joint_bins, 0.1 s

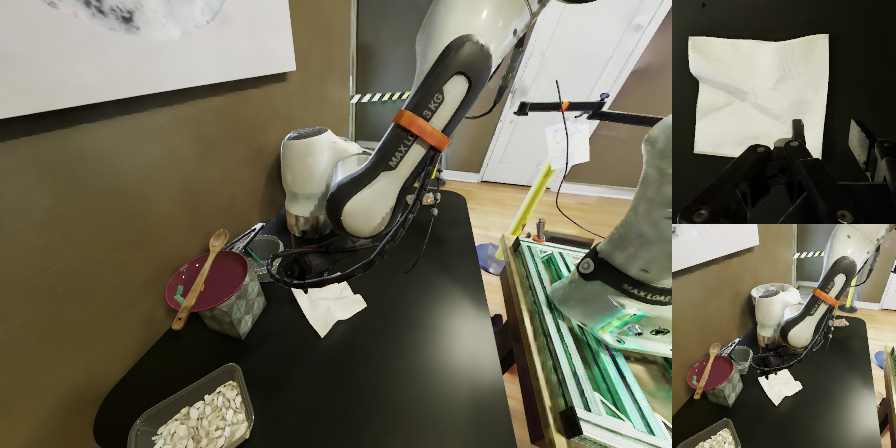R joints 3 31 13 -117 -8 150 52, 584 180 132, 4 6 -100, 52 85 7, 39. Camera 384 477 572, 33 -73 -60, -92 -39 -3

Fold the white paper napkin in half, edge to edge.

129 132 127 130 127 131 129 114
